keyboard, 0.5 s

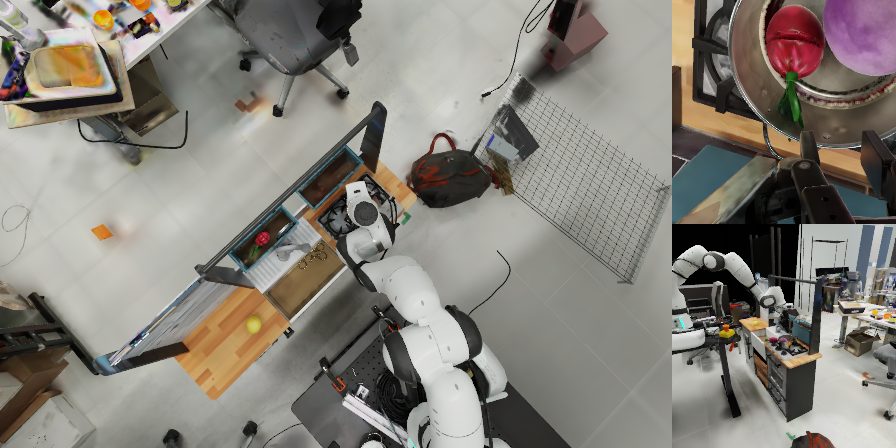R 73 1366 325, -3 95 30, -54 24 -81, 32. Camera 1499, 0 98 18, 100 0 0

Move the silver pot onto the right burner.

> a10 f1 s3 i2 e20 j4 x1
